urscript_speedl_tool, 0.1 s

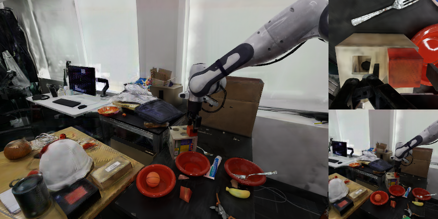R 161 387 705, 0 100 0, 19 0 -98, 72. Camera 564, 0 36 93, 100 -1 0

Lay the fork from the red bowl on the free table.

speedl(in_tool([0.075, 0.072, -0.128, 0.00, 0.00, 0.18]), a=5)
rq_move(46)
